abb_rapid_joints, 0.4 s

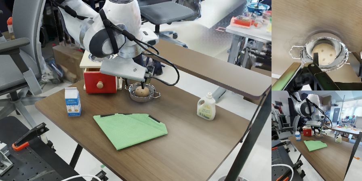R joints 3 39 4 -112 14 168 -33, 677 78 71, 28 12 -95, -43 90 -1, 55. Camera 132 -454 568, 59 58 -57, 70 -72 0
MoveAbsJ [2.8,38.7,3.9,-112.1,13.7,168.4,-33.3], vmax, fine, tool0;
g_MoveTo 55.3;

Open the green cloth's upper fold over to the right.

MoveAbsJ [22.2,33.7,-13.8,-118.5,13.9,162.1,-5.9], vmax, fine, tool0;
g_MoveTo 55.8;
